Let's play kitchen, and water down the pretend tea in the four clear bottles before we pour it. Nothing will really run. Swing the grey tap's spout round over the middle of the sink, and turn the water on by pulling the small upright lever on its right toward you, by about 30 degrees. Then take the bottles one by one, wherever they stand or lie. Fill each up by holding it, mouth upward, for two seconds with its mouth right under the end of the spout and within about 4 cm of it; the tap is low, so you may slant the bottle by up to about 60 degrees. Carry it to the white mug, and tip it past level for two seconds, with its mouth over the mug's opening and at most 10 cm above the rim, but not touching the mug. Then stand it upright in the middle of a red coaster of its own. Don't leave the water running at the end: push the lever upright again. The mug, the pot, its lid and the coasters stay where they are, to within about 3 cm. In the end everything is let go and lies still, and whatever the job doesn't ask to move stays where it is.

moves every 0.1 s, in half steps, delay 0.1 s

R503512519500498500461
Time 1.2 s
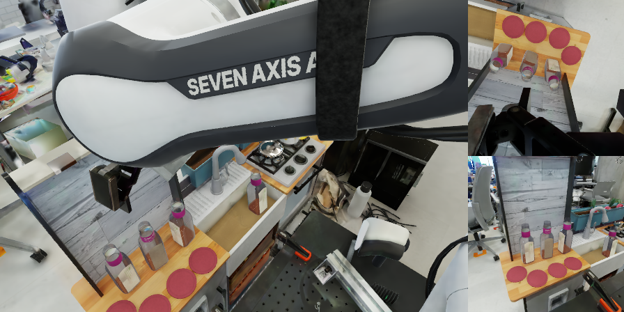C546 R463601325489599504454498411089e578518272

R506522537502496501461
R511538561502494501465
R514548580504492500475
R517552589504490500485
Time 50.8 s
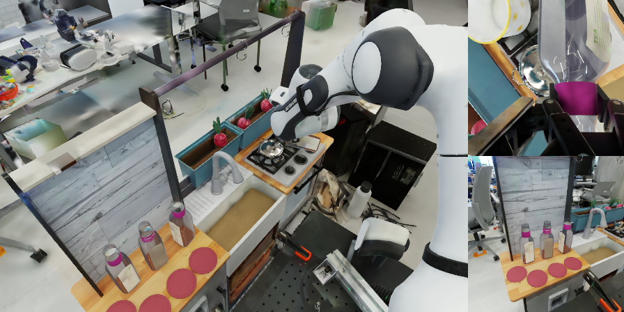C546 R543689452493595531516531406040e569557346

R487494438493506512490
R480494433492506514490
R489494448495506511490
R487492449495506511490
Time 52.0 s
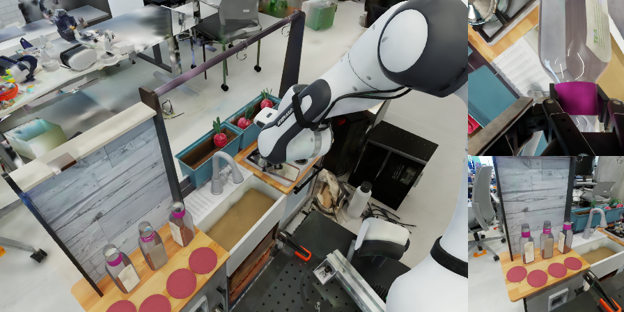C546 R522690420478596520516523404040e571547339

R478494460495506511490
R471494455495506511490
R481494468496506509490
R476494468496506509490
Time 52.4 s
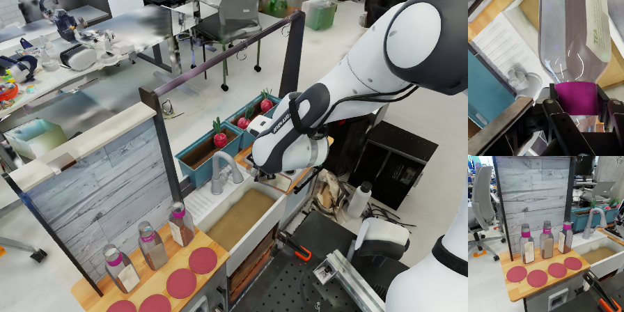C546 R516691411474595517517521404040e571546338

R473492467495508511490
R464492461495508511490
R476492475496508509490
R471494475496508509490
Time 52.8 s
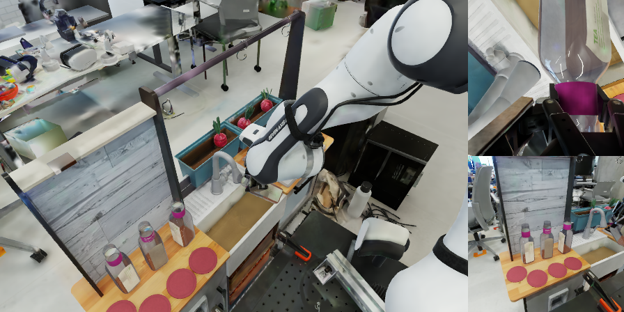C546 R507691400469594513519519404040e571545338

R468492473495510511490
R459492468493510512490
R467494480493510510490
R463494480493512512490
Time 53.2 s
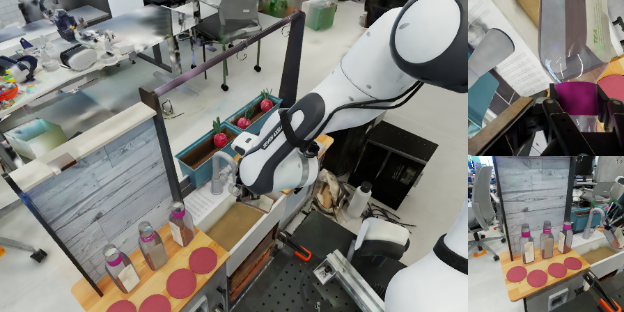C546 R500691390465593509521517404040e571545337

R458496480495512513490
R449498472494512515490
R457500484493512512490
R453502482492512514490
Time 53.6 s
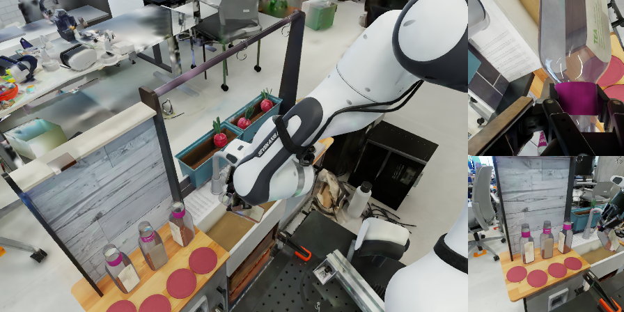C546 R492690381461592506523516404040e570545337

R449502483491512516490
R440502477490512518490
R451502488491514516490
R447502486491514516490
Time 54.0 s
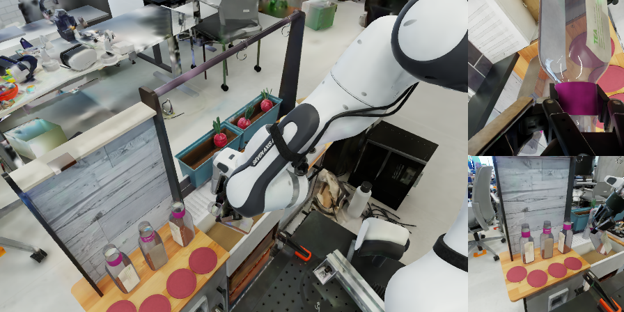C546 R484690372457590502524514404040e570546338

R443500485491514516490
R435498479489512517490
R444500489489512515490
R440500488489512515490
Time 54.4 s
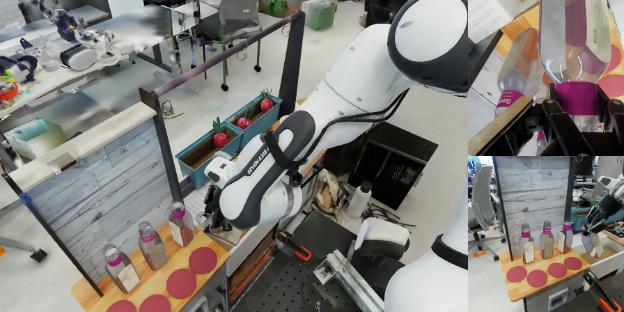C546 R477690364452588499525512404040e569548340

R438500487489512517490
R429498479488512519490
R439500490489512517490
R436500488489512517490
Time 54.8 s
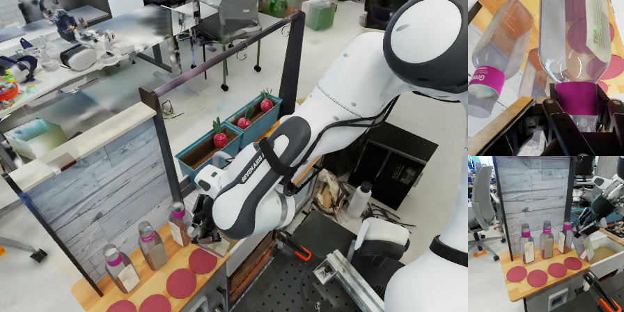C546 R468689355447584493527510404040e569552343

R430500486489512517490
R422498478488512519490
R431498488489512517490
R427500487489512517490
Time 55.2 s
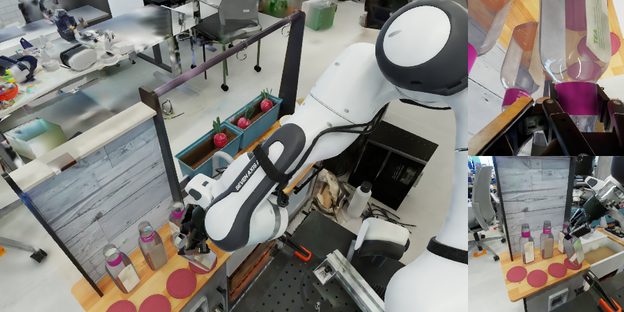C546 R460688346442580489528507404040e567557346

R426500486488512519490
R416498482487510521490
R427500493489512517490
R422502495486512518490
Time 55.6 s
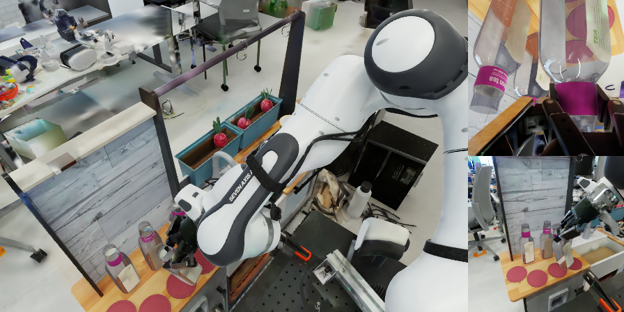C546 R452687336437576485530506405040e565562348

R417502496486512518490
R407500489485512520490
R418504500486512518490
R415506497486512518490
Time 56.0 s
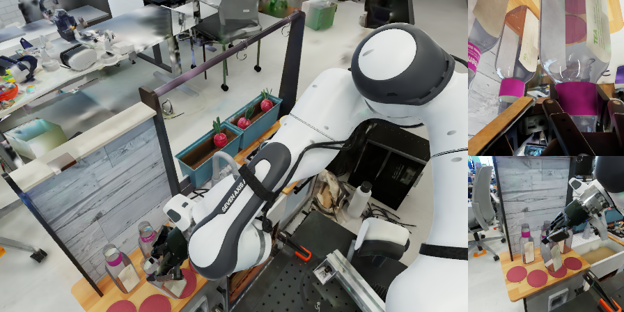C546 R444686328432571481531504405040e562569351

R410508497486512518490
R404508492485512520490
R416510504486514518490
R412516504488514519490
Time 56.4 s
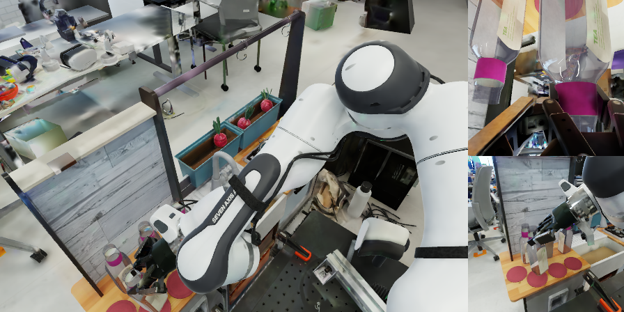C546 R436685321428565477532503405040e558576353

R411520510488516519490
R412524513489514517490
R417526517489514515490
R431526525490514513490
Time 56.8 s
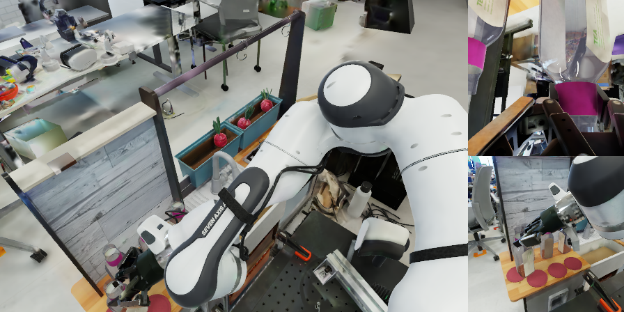C546 R427685315423559475533502405040e554585354

R448534537493516510490
R460540544495516507490
R469546548496514505490
R474548547497514503490
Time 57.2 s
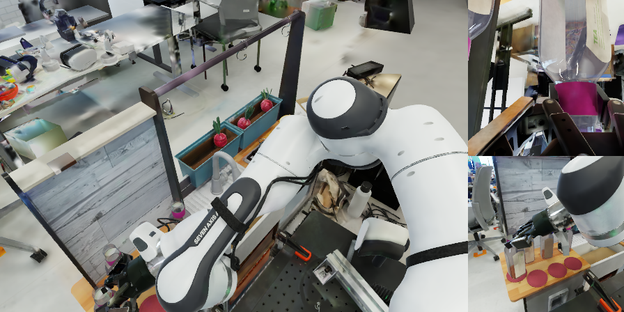C546 R421686313420555474531501405040e551592354

R477550549499512502490
R478552547499512502490
R479552545500512500490
R481550546500512500490
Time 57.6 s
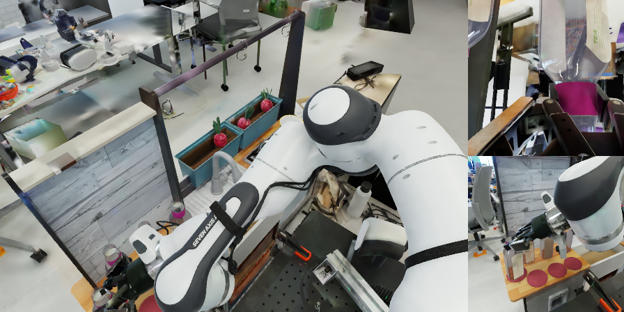C546 R419689313419553475531501405040e550597354

R483544545500512500490
R485538546500510500490
R487534547500510500490
R489532547500510500490
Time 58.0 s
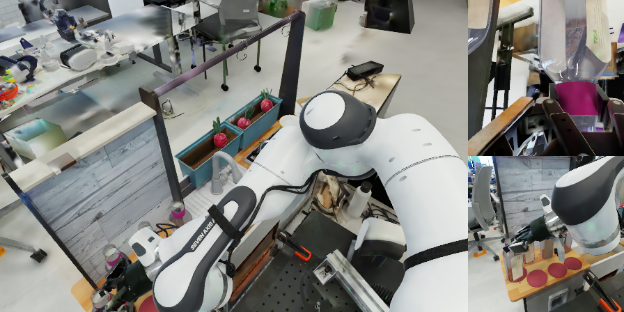C546 R419691313419553475530501405040e550599354

R489532547500510500490
R490532545500510500490
R491530542498510499490
R492522529498508499490
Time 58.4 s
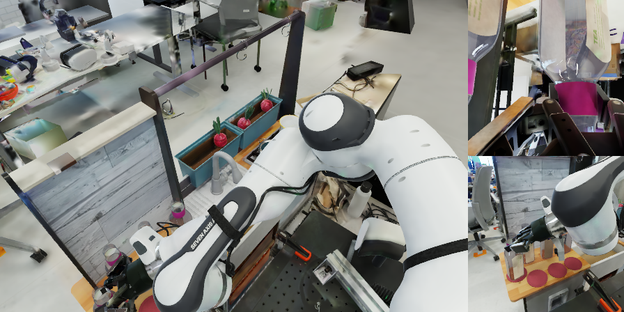C546 R418694316419553477528502404040e550600354

R493510517
R493500506
R498498504
hold
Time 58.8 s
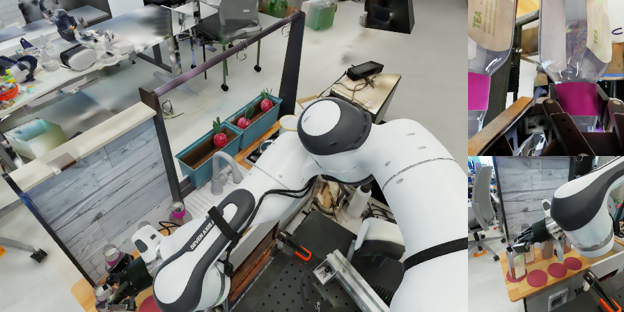C546 R417695318418553478526501403040e550603354

hold
hold
hold
hold
hold
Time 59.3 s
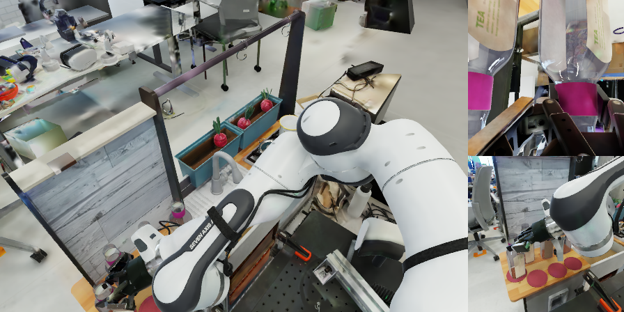C546 R417695319418553479525501403040e549603354

hold
R503500497500500500522
R504500495500500500522
R504500495500500500522
R506500496498498499515
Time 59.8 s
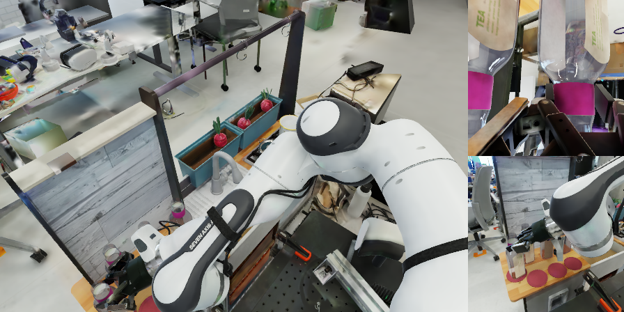C546 R417695319418553479525501403056e549603354

R518492499498498499505
R532484502
R547474507
R558464511
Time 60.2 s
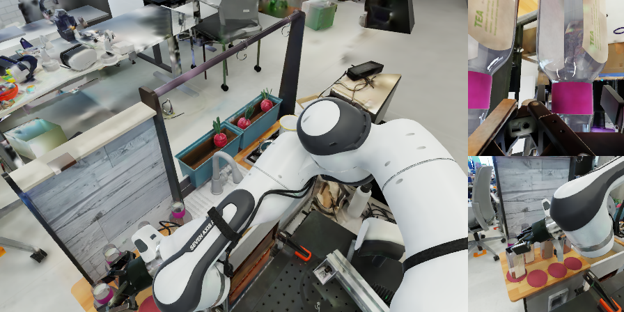C546 R418695319418553479525501403062e550602354

R573454522
R586444528
R571452521
R575458529498500495500
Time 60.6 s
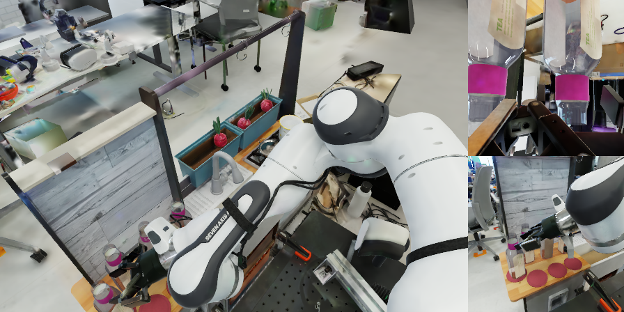C546 R427690324417553480524501403062e559597356

R574468536497502492500
R577472543496504490500
R581478554497506488500
R586484558497508486500
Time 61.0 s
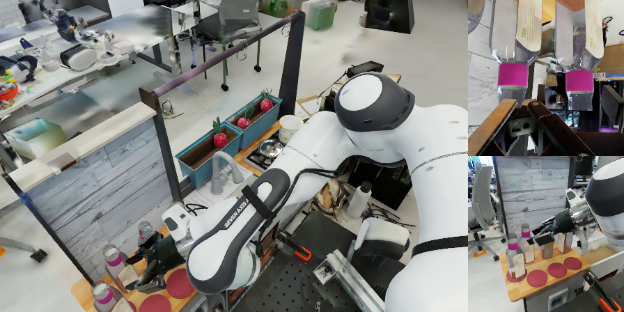C546 R436687331418555484519500402062e567591357

R588490559498510484500
R588496559496512483500
R588498559496512483500
R585500560496514483500
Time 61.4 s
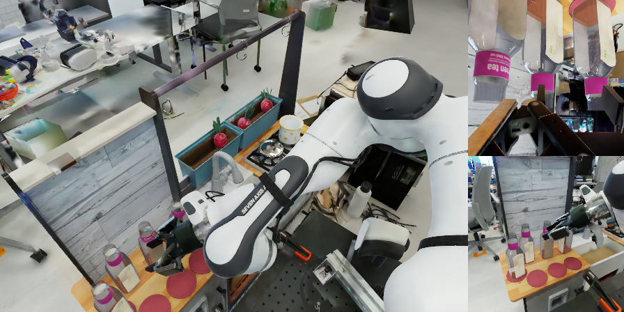C546 R447686341420559490511499401062e575583357

R585500562496514483500
R582500563498514484500
R580500562498514484500
R574498566498516484500
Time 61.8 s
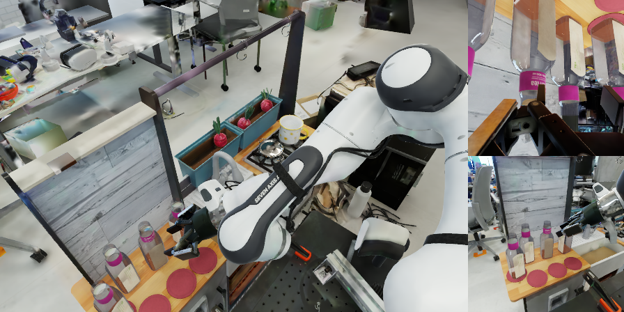C546 R457687353423564498501499400062e581577355

R570498571498516484500
R562496569497514486500
R547494570497512488500
R533492566498510490500
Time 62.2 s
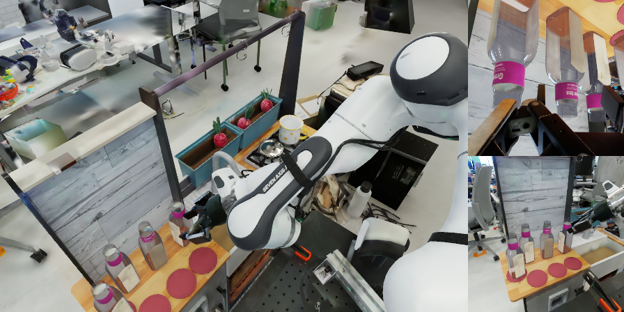C546 R464687363426567505493499400062e584572354

R520494561498510490500
R511496550497508492500
R508498534496504494500
R503498525496502494500
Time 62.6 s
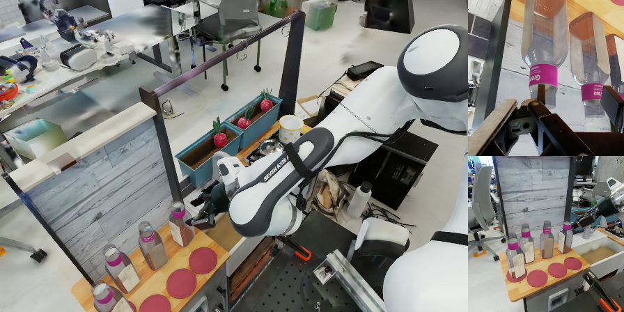C546 R468685373428569510486500401062e585569352

R500500522496502494500
R497500518498500495500
R495500517
R495500517498500495500
